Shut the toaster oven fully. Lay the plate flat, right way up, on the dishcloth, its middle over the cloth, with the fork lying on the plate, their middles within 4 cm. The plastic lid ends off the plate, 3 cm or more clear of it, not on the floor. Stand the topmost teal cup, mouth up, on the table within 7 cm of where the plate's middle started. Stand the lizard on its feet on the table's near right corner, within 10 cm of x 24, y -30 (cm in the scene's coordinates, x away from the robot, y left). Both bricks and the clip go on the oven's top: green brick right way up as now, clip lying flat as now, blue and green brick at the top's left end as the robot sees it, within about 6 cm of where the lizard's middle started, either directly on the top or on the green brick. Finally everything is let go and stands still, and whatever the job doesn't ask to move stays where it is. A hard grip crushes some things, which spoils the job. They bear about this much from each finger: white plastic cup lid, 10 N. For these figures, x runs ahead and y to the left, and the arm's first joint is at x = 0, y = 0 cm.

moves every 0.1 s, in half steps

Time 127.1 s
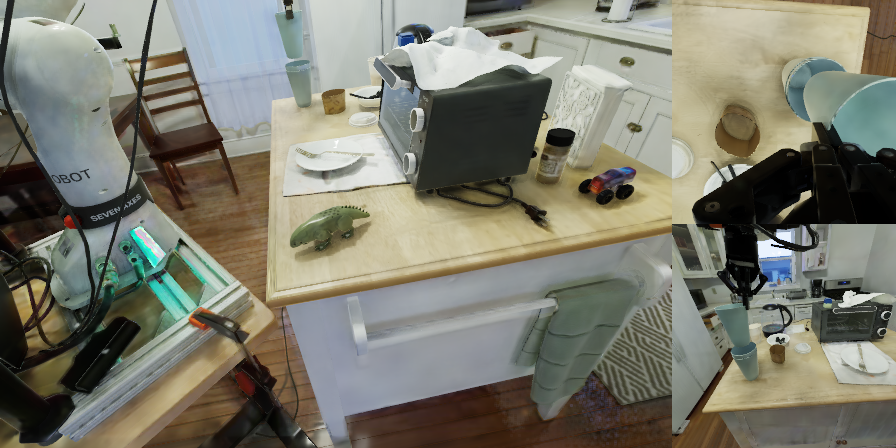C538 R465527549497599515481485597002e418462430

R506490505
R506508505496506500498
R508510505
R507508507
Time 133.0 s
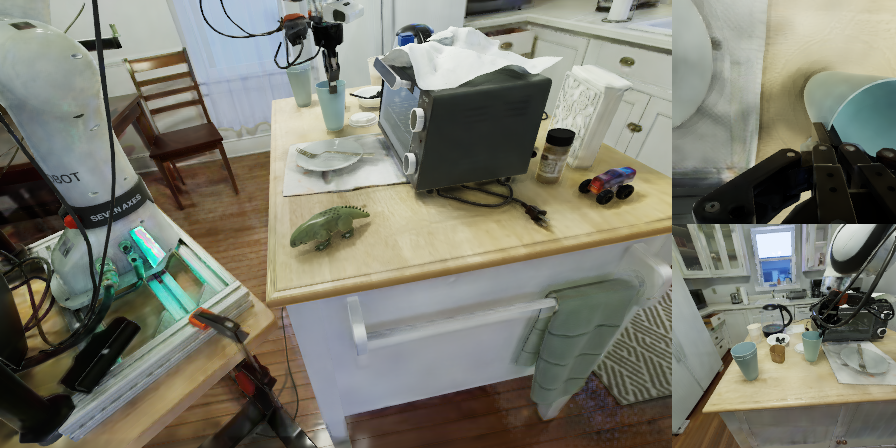C538 R494568486498599514483486597002e421445405

hold
hold
hold
R500502500500500502525
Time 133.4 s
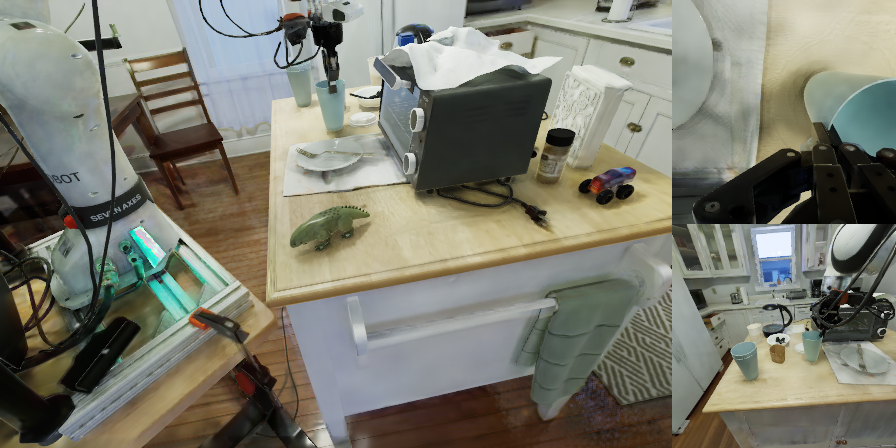C538 R494568485498599514483486598003e421444405

R500502500500500500525
R500502500500500500523
R500502500500500500513
hold
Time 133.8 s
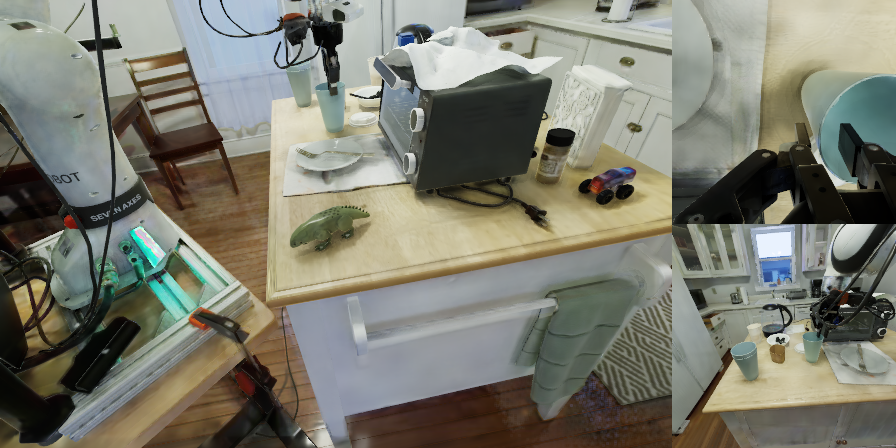C538 R494568485498599514483486598027e421444404

hold
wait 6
R502458500500500500507
R502416500500500500507
R502374500500500500534
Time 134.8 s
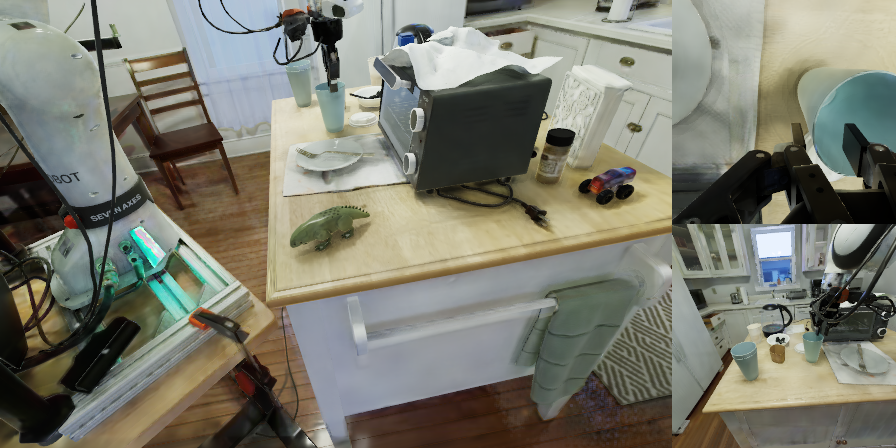C538 R494563486498599515482485597034e420443403

R498348496498500502529
R499382490496502502526
R502428484494504501517
R504474482492504499508
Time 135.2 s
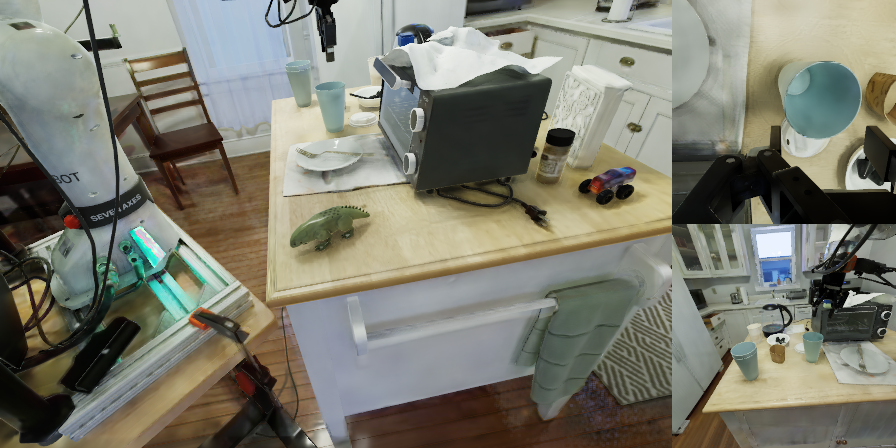C538 R493546487497598518481482597062e415440397

R506500485490504499500
R506508485490504501500
R505506486490504501500
R507504491492504499500
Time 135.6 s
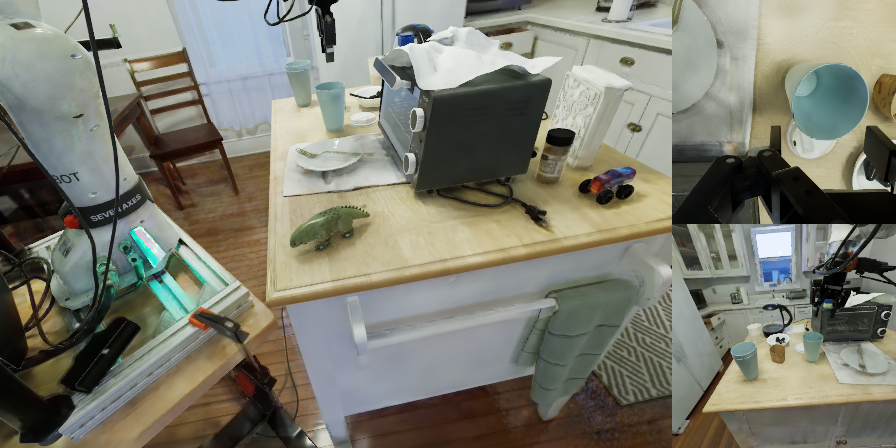C538 R493547485497599515483484597062e415440397

R506500497
R506498503
R501496506
R501498506
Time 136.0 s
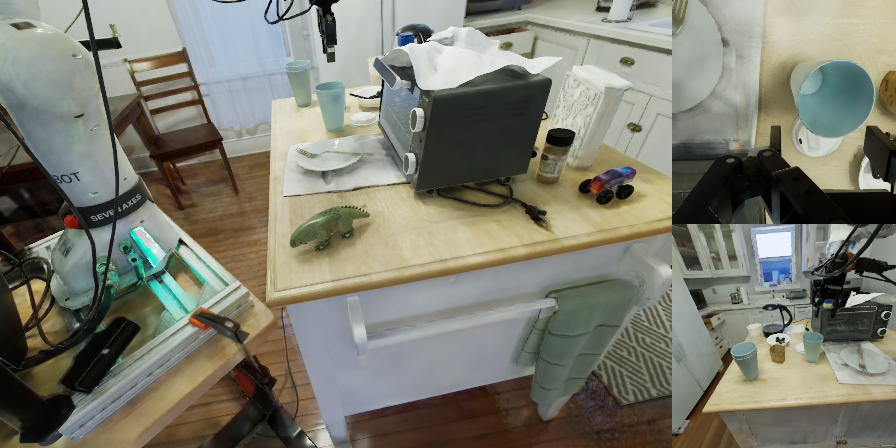C538 R494547485498599514484486598062e416440397

hold
hold
hold
hold
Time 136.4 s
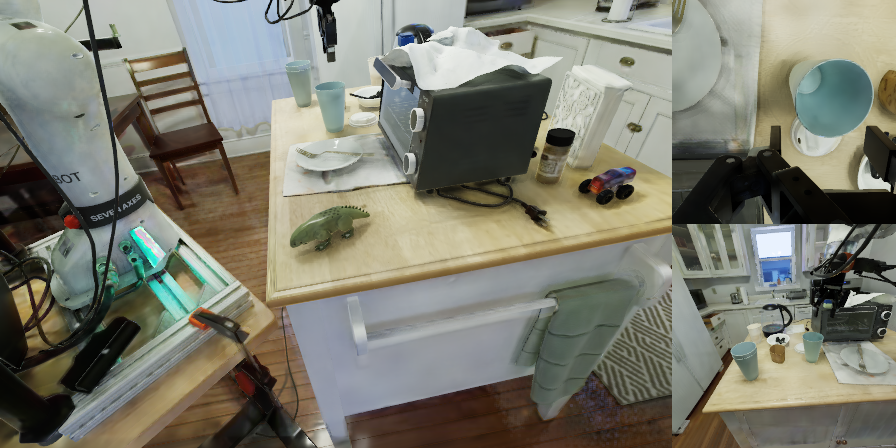C538 R494547485498599513483486598062e416440397

hold
hold
hold
hold
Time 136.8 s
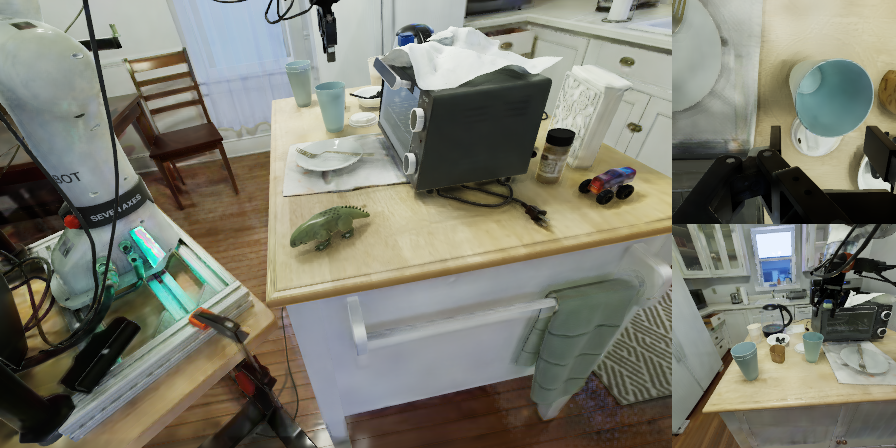C538 R494547485498599513484486598062e416440397

hold
hold
hold
hold
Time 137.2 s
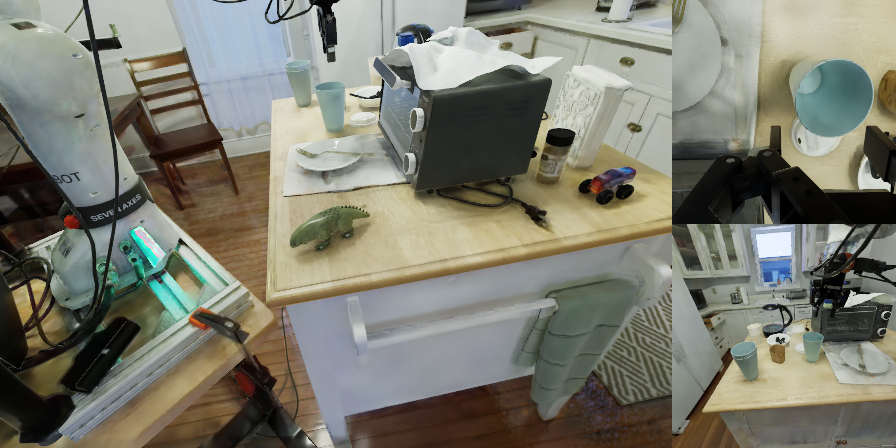C538 R494547485498599513484486598062e416440397

hold
hold
hold
hold
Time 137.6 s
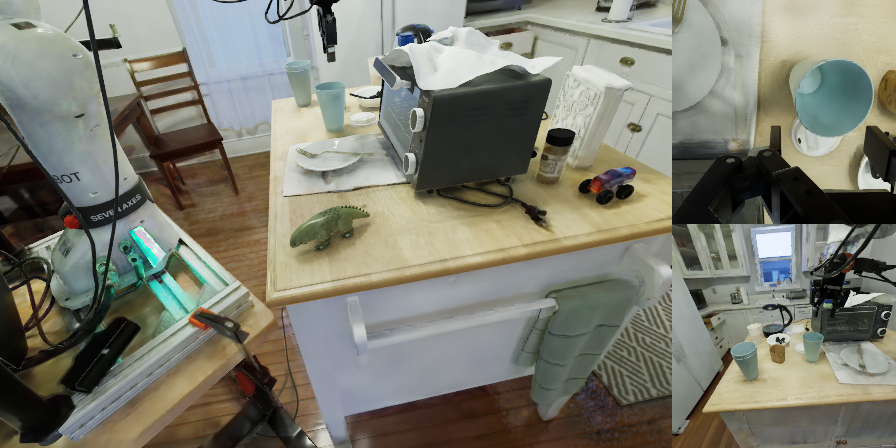C538 R494547485498599513484486598062e416440397

done
